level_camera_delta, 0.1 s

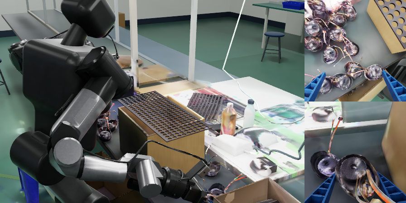R 208 769 995, 81 51 29, 34 0 -94, 70. L -215 594 1657, 53 85 -4, -2 -4 -100, 101. Camera 844, 0 38 92, 100 0 0

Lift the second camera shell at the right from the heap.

R500500500500500500459 L583482442500529477500
